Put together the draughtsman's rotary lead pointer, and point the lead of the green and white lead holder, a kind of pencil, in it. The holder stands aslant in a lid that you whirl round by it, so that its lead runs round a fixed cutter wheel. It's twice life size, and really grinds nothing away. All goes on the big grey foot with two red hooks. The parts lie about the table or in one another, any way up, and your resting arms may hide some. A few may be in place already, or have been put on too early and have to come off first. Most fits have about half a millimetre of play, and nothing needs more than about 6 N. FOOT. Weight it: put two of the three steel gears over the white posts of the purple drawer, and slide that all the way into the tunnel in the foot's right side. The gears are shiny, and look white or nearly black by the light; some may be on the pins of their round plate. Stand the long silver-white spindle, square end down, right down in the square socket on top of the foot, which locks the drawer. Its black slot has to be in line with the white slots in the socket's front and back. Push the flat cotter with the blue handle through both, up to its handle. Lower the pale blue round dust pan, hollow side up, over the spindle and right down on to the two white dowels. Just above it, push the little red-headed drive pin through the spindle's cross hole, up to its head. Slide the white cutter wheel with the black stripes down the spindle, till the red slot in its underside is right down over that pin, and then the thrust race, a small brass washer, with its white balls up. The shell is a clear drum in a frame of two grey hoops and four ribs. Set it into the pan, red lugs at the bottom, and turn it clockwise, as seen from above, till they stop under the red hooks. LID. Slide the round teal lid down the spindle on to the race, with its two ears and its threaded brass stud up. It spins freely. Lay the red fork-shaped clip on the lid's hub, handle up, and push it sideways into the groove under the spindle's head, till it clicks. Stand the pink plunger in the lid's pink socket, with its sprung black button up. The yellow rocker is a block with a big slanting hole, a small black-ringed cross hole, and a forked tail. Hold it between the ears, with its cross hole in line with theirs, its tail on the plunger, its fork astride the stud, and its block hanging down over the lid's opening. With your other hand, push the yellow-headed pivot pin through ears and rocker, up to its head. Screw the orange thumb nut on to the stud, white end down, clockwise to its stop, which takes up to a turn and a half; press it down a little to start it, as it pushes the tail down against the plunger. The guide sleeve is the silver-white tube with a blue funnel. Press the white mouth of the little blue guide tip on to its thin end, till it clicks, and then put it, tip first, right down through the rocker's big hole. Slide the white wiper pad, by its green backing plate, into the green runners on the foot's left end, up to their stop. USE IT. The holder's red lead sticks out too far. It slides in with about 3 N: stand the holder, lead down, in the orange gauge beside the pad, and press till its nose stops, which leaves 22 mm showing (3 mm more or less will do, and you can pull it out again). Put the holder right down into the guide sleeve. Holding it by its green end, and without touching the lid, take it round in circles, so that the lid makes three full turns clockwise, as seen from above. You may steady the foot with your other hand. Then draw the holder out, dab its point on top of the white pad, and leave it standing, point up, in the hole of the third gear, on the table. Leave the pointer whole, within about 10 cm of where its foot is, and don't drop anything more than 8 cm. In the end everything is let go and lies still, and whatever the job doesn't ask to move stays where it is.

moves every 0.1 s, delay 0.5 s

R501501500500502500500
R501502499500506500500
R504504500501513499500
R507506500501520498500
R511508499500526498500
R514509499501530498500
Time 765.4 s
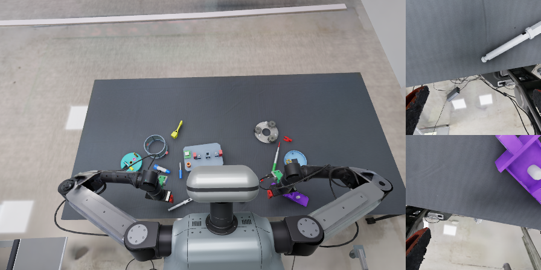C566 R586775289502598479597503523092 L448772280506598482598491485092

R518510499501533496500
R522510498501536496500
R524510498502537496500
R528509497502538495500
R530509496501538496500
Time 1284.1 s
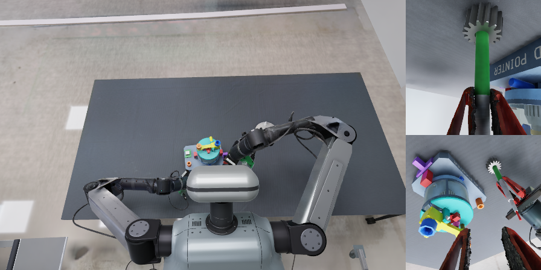C566 R520735320463593500451480415024 L494780308564571530448511585013

L504498495503501501490
L504499495
L503500496
L503500496501501500490
L503501496
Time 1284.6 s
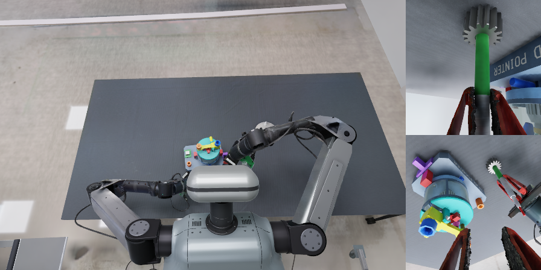C566 R520735320463593500451480415024 L495780307561572534447505585013

L503501496501501500490
L503501496
L502501497
L502502497
L502502497
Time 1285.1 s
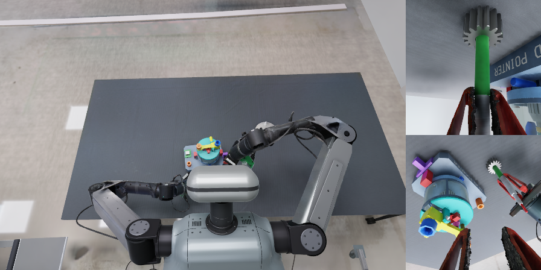C566 R520735320463593500451480415024 L495781306560572536447502585013

L502502497
L502502498
L503503498
L502502498
L502502498
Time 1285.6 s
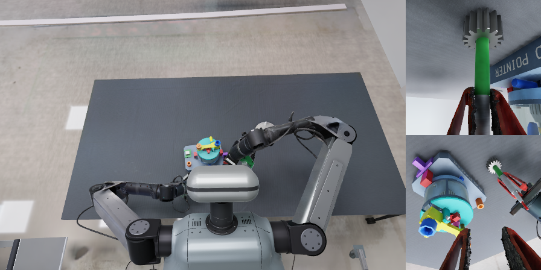C566 R520735320463593500451480415024 L495781306560571536448500585013

L502502498
L501501498
L501501498
L501501498
L501501498
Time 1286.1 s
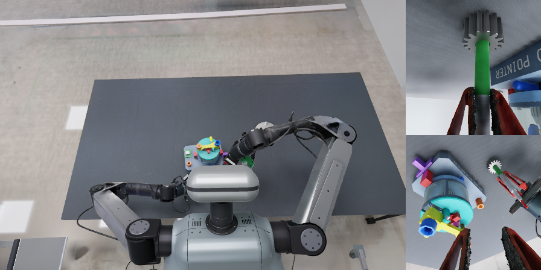C566 R520735320463593500451480415024 L496782306560571536448500585013

L501501498
L501501498
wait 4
L500500500
L499499500
L499499500500500501518
L500499500500500501518
L500498502501500500513
L500496504
L499497504
L499497504
L500498503
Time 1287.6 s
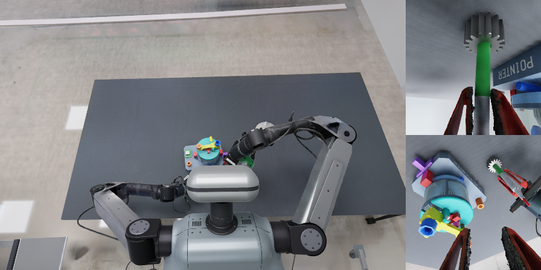C566 R520735320463593500451480415024 L496783305560572535448501586022

L491488496
L482478491
L472470487
L466467484
L477479490
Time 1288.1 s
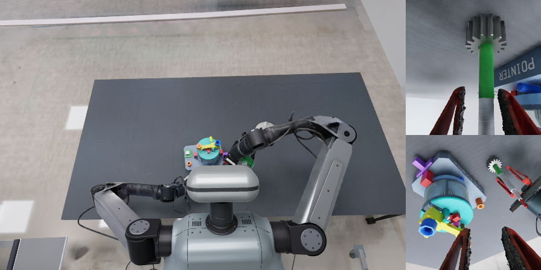C566 R520735320463593500451480415024 L496783305560572535448501586029

L489494498
hold
hold
hold
hold
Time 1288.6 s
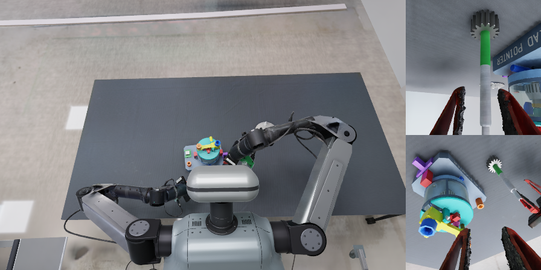C566 R520735320463593500451480415024 L487771299561571536449500586029

hold
hold
hold
hold
hold
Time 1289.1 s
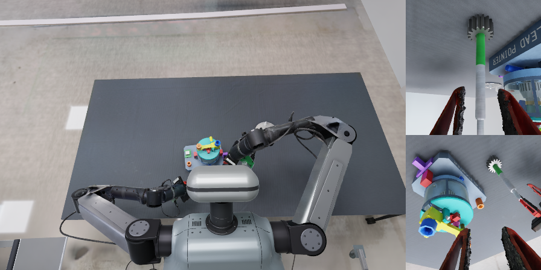C566 R520735320463593500451480415024 L486770299560571536449500586029

hold
hold
hold
hold
hold
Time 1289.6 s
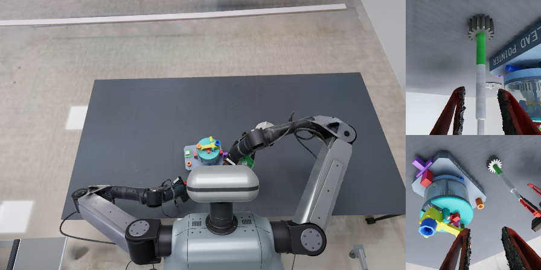C566 R520735320463593500451480415024 L486770299560571536449500586029

done
